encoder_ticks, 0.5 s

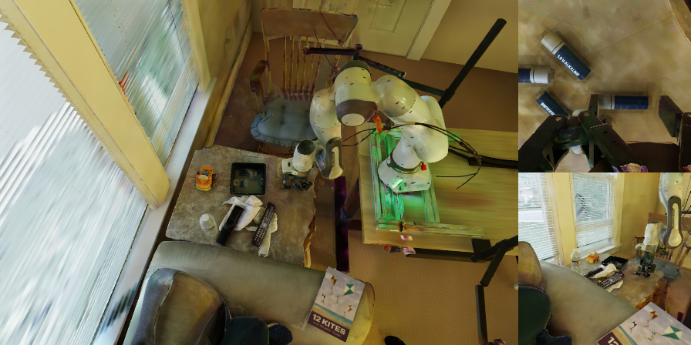R joints 1 48 -5 -139 -28 189 -24, 401 12 24, 0 1 -100, -77 64 0, 61. Camera 519 729 1494, 5 -46 -89, -100 -10 0
2061,2592,1988,466,1732,4196,1771,61

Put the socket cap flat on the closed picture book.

1976,2481,2088,503,1811,4030,1821,61
